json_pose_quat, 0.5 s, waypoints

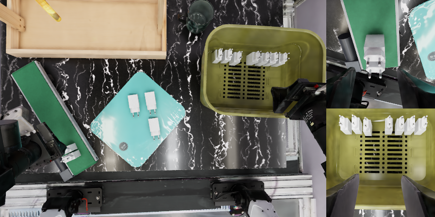R 360 -334 274, 77 -4 -63, -6 -100 0, 56. L 206 308 165, 19 9 -98, 39 -92 0, 56. Camera 313 0 741, 1 -4 -100, -2 -100 4
{"right": {"position": [0.360, -0.334, 0.274], "rotation": [0.011, 0.903, -0.026, 0.429], "gripper": 0.056}, "left": {"position": [0.206, 0.308, 0.165], "rotation": [0.023, -0.974, -0.200, -0.104], "gripper": 0.056}}

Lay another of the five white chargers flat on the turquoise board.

{"right": {"position": [0.361, -0.334, 0.275], "rotation": [0.013, 0.902, -0.024, 0.430]}, "left": {"position": [0.196, 0.308, 0.158], "rotation": [-0.016, -0.978, -0.201, -0.060]}}
